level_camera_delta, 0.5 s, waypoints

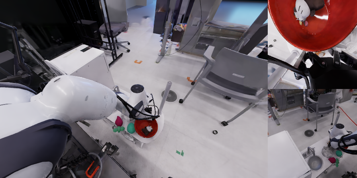R 42 706 317, 13 99 3, -98 12 16, 70. Camera 719, -4 77 63, 100 5 0

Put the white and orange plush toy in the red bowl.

R495498501500499501437
